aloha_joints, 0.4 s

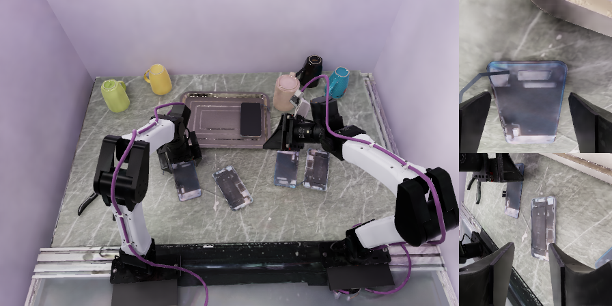R joints 19 80 51 -11 -35 30, 299 -85 167, 41 75 -52, 29 -65 -70, 39. L joints -17 110 71 -42 -5 -29, 330 199 20, 18 3 -98, 22 -98 1, 85. Camera -187 61 965, 51 -2 -86, -7 -100 -2
[-0.302, 1.918, 1.236, -0.738, -0.095, -0.513, 1.00, 0.332, 1.395, 0.890, -0.192, -0.608, 0.520, 0.46]

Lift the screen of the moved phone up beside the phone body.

[-0.302, 1.942, 1.235, -0.741, -0.098, -0.513, 1.00, 0.332, 1.395, 0.890, -0.192, -0.608, 0.520, 0.47]
